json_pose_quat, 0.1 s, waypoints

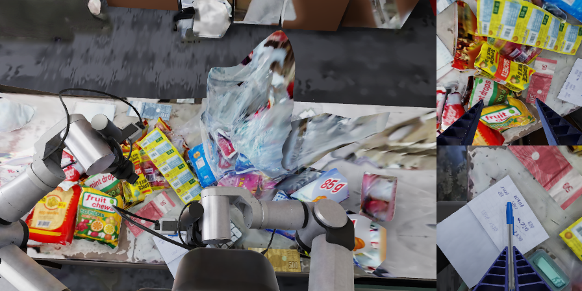R 259 75 62, -1 34 -94, 100 4 0, 9. L 407 266 194, 21 -5 -98, -56 -82 -8, 77. Camera 71 -12 1100, 42 1 -91, 5 -100 1
{"right": {"position": [0.259, 0.075, 0.062], "rotation": [0.123, -0.682, -0.711, -0.119], "gripper": 0.009}, "left": {"position": [0.407, 0.266, 0.194], "rotation": [0.007, -0.948, 0.298, -0.109], "gripper": 0.077}}

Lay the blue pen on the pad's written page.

{"right": {"position": [0.256, 0.102, 0.044], "rotation": [0.130, -0.650, -0.740, -0.113], "gripper": 0.000}, "left": {"rotation": [0.007, -0.948, 0.297, -0.116], "gripper": 0.076}}
